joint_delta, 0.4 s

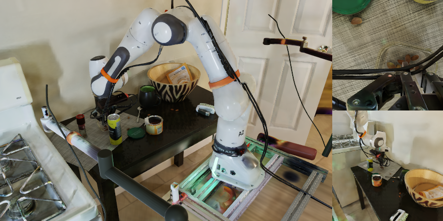R joints 15 33 -1 -111 1 145 23, 602 151 43, 0 0 -100, 17 99 0, 16. Camera -426 849 859, 57 -63 -52, -74 -67 0

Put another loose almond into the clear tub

R491457498474500483489499
